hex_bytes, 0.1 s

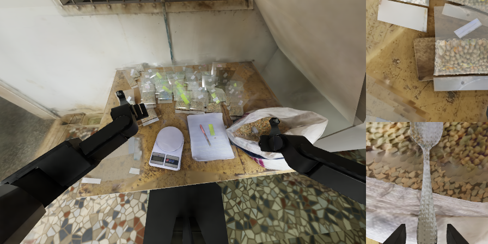R 381 524 188, 15 94 32, 99 -11 -13, 32. L -250 487 323, -22 85 49, 91 0 42, 99. Base. Camera 642, 0 86 51, 100 0 0

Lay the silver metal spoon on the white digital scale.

800800800800800800B3F800800800800800800000800800800
